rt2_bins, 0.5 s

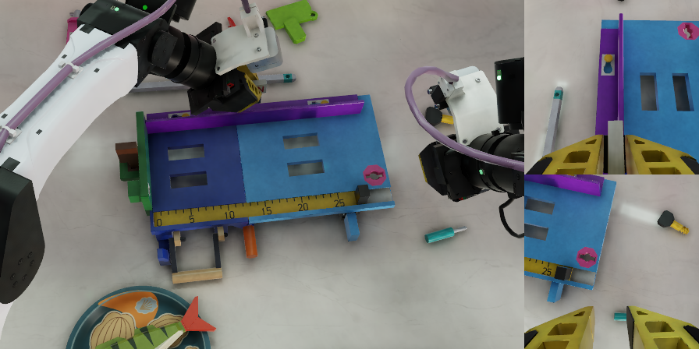R 324 -248 178, 46 17 -87, 34 -94 0, 20. L 453 -26 123, 10 -70 -71, -99 -13 -1, 13. Camera 3 2 859, 40 -5 -91, -3 -100 4

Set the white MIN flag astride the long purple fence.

0 128 128 128 128 128 128 201 128 128 128 127 127 127 255
